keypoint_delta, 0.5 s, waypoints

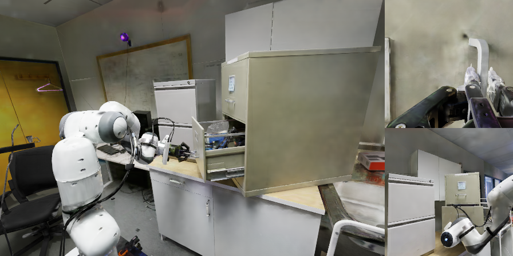R -22 418 909, 97 25 -4, -25 97 -5, 12. Camera 639, -2 26 97, 100 6 0

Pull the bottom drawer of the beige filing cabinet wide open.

R410500478497512503503488505
